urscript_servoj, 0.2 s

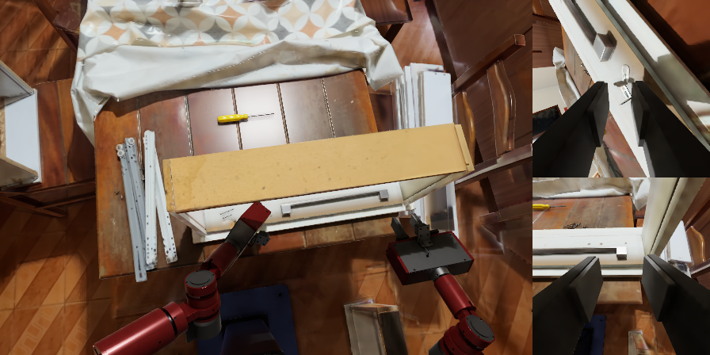R joints 73 -86 69 81 -58 -20 -114, 325 -400 113, 81 2 -59, 2 -100 0, 38. L joints -96 -118 150 -33 52 24 34, 401 -65 62, 49 -51 -71, -48 52 -71, 21. Camera 260 8 984, 24 -11 -96, -16 -98 7
servoj([1.2670, -1.5027, 1.2074, 1.4206, -1.0160, -0.3504, -1.9843]) # right
rq_move(132) # right
servoj([-1.6730, -2.0536, 2.6212, -0.5814, 0.9034, 0.4167, 0.5946]) # left
rq_move(187) # left

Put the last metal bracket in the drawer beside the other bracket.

rq_move(135) # right
servoj([-1.5706, -1.9183, 2.7092, -0.8931, 0.7672, 0.5425, 0.6868]) # left
rq_move(188) # left
